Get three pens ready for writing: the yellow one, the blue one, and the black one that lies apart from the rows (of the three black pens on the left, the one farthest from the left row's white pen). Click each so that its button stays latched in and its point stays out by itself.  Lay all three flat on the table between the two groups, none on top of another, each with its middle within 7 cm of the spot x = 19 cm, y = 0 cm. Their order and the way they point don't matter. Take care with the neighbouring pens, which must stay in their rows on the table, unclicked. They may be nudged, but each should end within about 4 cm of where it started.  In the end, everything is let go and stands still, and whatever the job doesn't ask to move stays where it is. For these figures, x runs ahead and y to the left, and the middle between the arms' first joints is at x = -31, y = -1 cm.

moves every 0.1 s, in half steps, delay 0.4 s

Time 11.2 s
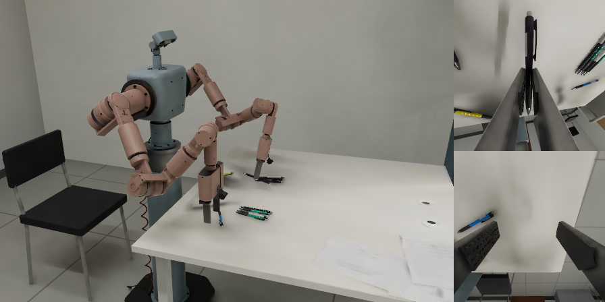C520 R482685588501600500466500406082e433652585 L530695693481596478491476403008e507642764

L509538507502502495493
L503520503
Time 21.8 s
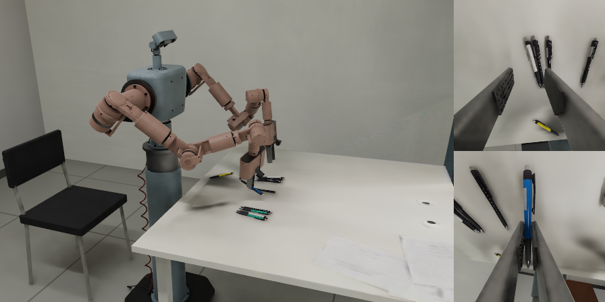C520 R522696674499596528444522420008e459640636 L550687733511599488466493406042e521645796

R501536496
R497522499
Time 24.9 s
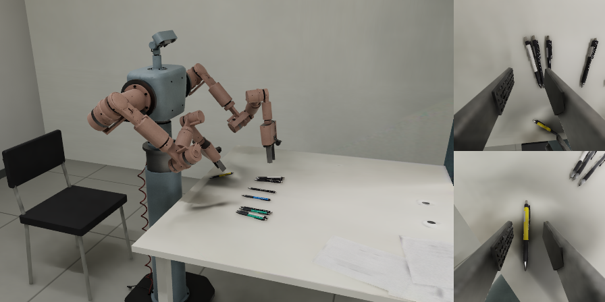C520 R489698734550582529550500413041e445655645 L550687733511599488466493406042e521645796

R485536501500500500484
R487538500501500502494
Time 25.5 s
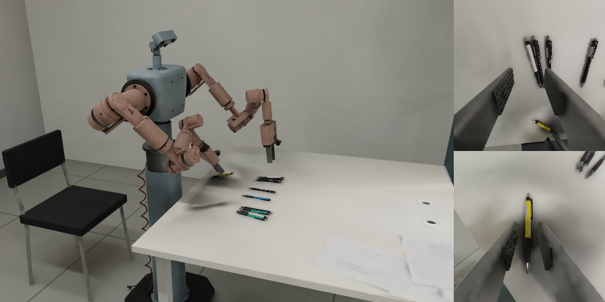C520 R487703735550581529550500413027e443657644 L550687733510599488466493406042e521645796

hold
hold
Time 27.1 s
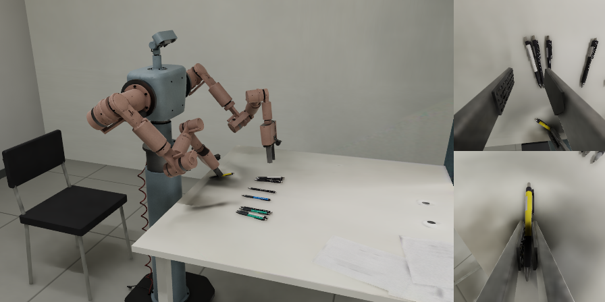C520 R487706733549583527546502411008e440660645 L550687733510599488466493406042e521645796

R509474495531548544493
R511474494529546545493e510492503
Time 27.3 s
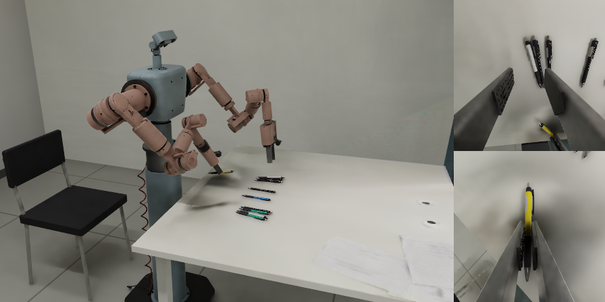C520 R486701732543586528535513407008e440659647 L550687733510599488466493406042e521645796

R516474490530546547493e519488493
R522474486529546545493
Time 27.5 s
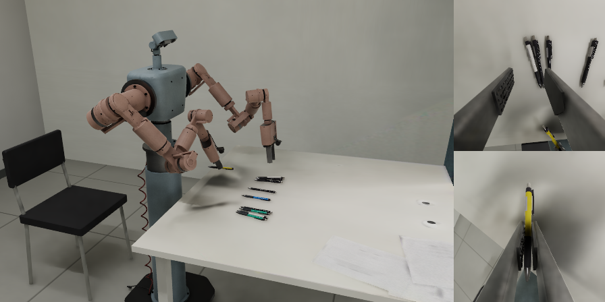C520 R487695732534589531515527405008e440659650 L550687733510599488466493406042e521645796

R526476482529546545493
R529476481529548545493
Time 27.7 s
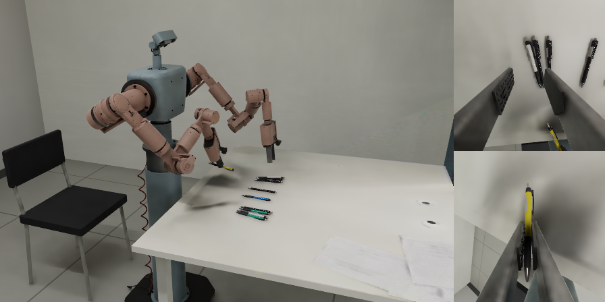C520 R488693731525590536492539408008e440659651 L550687733510599488466493406042e521645796

R532478478529548545493e513498472
R533480473530546547493e516500460
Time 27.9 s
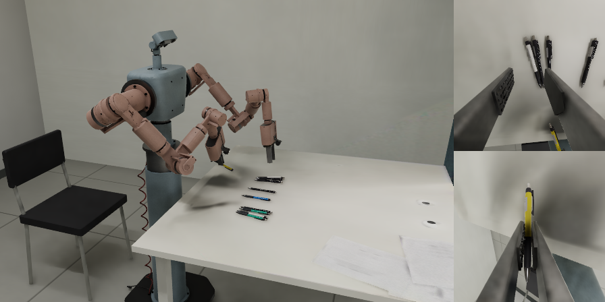C520 R490689730515588544464546419008e441658651 L550687733510599488466493406042e521645796

R536486464529546545493
R540486462529548545493
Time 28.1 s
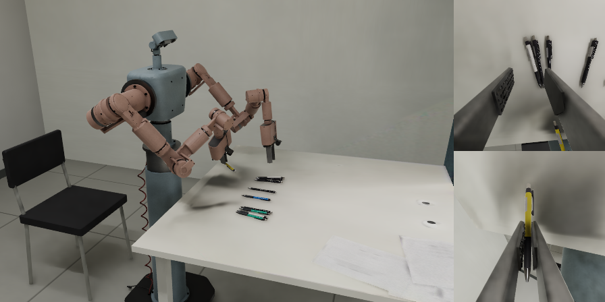C520 R493687729510586550448547429008e441657651 L550687733510599488466493406042e521645796

R539490461529548545493e497512469
R538492459529546545493e495516462
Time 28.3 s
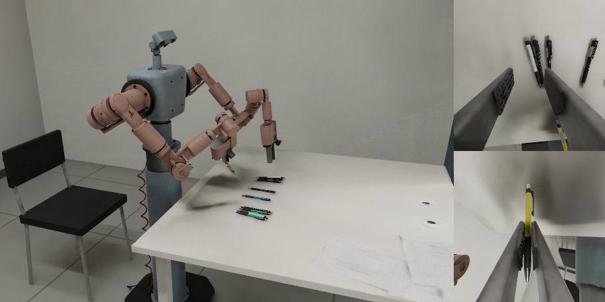C520 R496685726503580560424541449008e442658649 L550687733510599488466493406042e521645796

R536506453526542542493
R534516454525542540493
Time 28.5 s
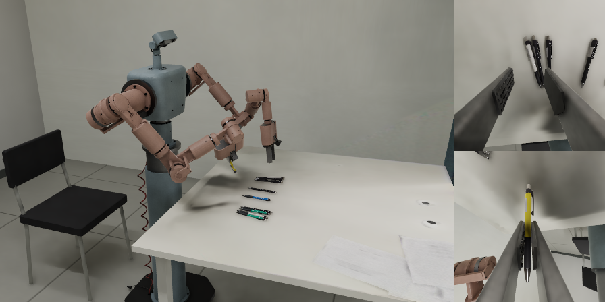C520 R501682722502573568410532469008e443658646 L550687733510599488466493406042e521645796

R518530474514526522493
R504540492504508505493e484516474
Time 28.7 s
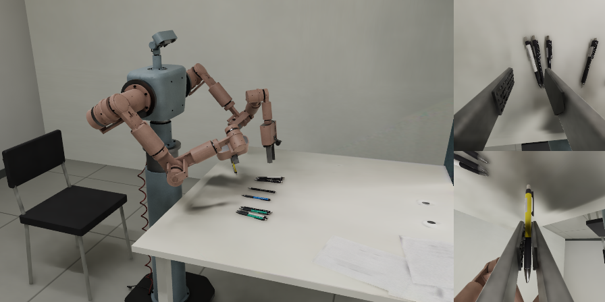C520 R503682719502568573404521484008e442660644 L550687733510599488466493406042e521645796

R499524498e493508475
R499508496
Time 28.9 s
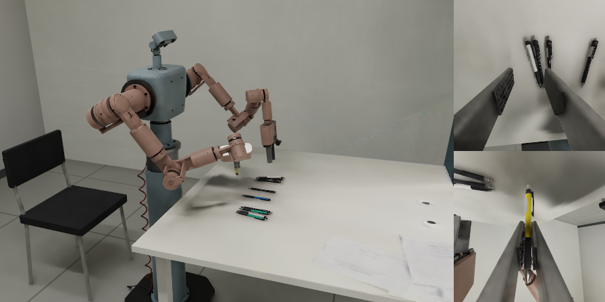C520 R508683713506559580400503505008e440662642 L550687733510599488466493406042e521645796

hold
hold
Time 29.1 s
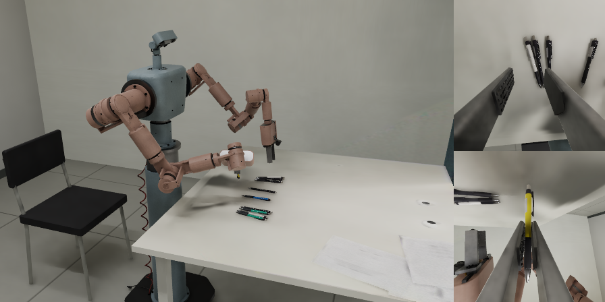C520 R509686713507557582400501509008e438664640 L550687733510599488466493406042e521645796

hold
R500508500
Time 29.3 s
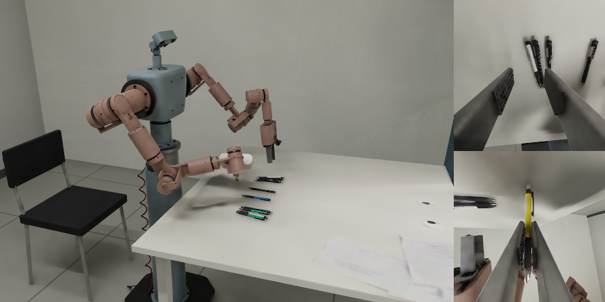C520 R508689712507558581400500509008e437665638 L550687733510599488466493406042e521645796

R500516500
R500516500
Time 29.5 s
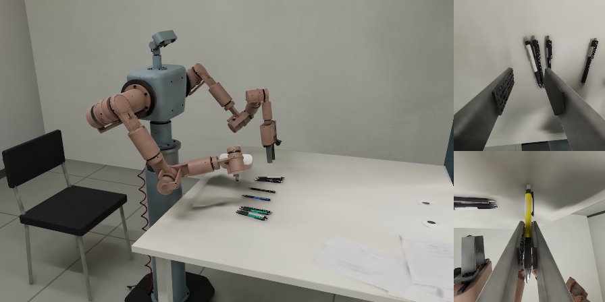C520 R508689711507558581400500509008e437665638 L550687733510599488466493406042e521645796

R500514500e500502481
R500514500e500502477
R499516496
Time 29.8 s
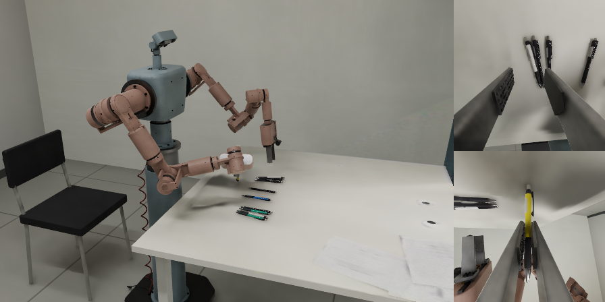C520 R509689711507558581400500509008e437665638 L550687733510599488466493406042e521645796

R499512498
R499510498
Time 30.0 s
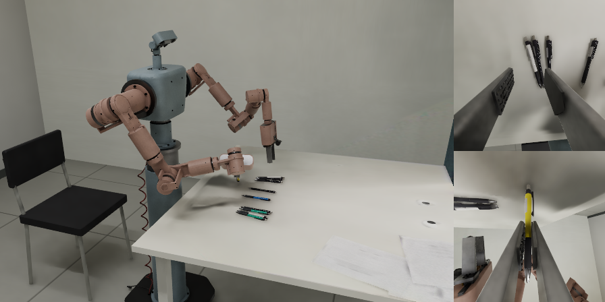C520 R509690712507558581400500509008e437665638 L550687733510599488466493406042e521645796

R499510498
R499510498e502500482
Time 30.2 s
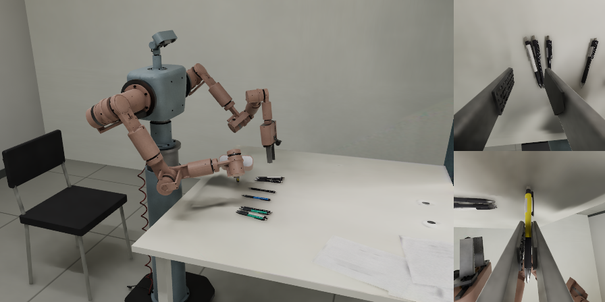C520 R509691713507557582400500509008e437665636 L550687733510599488466493406042e521645796

R499508498e502498482
R501506496
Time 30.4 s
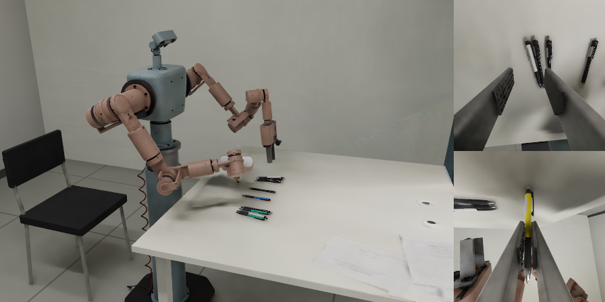C520 R509691712507557582400500509008e437665636 L550687733510599488466493406042e521645796

R499492498
R499480498
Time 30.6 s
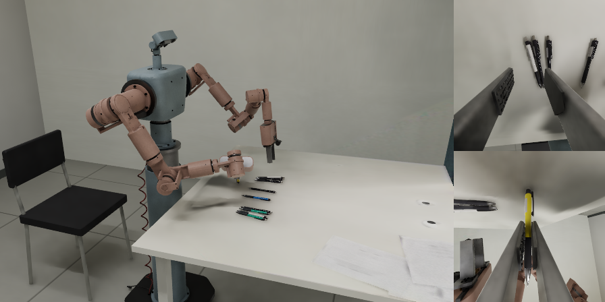C520 R509692712507557582400501509008e437665635 L550687733510599488466493406042e521645796

R501474497
R502472499
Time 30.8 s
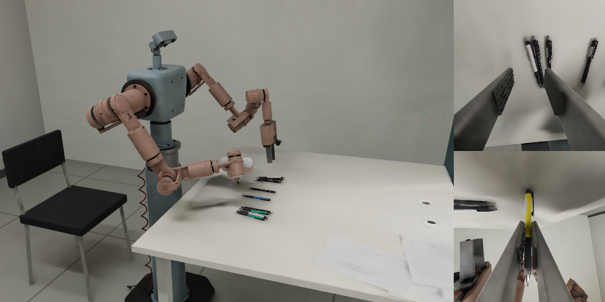C520 R509692713508557582400501509008e437665633 L550687733510599488466493406042e521645796

R502482499
R500494500e505496490
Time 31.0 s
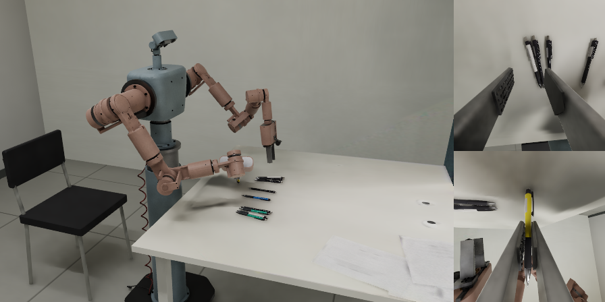C520 R509692712507557582400500509008e437665633 L550687733510599488466493406042e521645796

hold
hold
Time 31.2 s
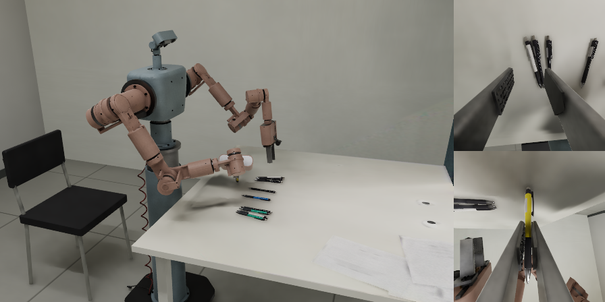C520 R508690712507558581400499509008e437665633 L550687733510599488466493406042e521645796

hold
hold
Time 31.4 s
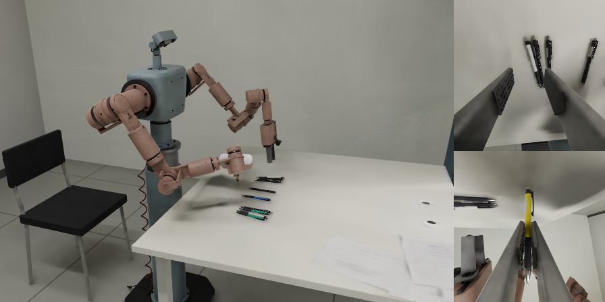C520 R508688712507558581400499509008e438664633 L550687733510599488466493406042e521645796

R502482499
R502466499499498498493
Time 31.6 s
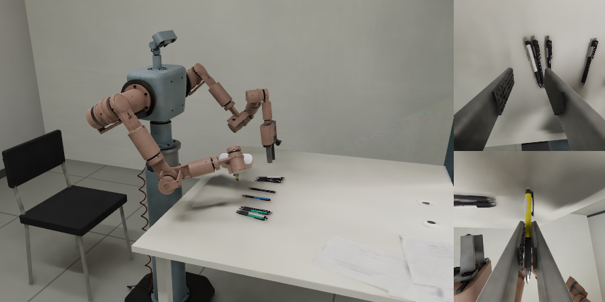C520 R508688712507558581400500509008e438664632 L550687733510599488466493406042e521645796

R513470495479484484493
R522480490460472472493
R528492484452466466493
